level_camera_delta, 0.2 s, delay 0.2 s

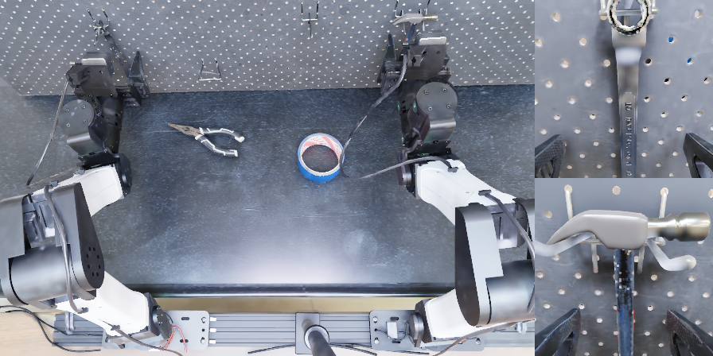R 206 691 433, 0 7 100, 100 0 0, 59. L -324 719 432, 1 8 100, 100 1 -1, 84. Camera 872, -5 96 26, 100 6 0

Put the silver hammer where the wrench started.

R500494500502501499502 L502489509503499498501
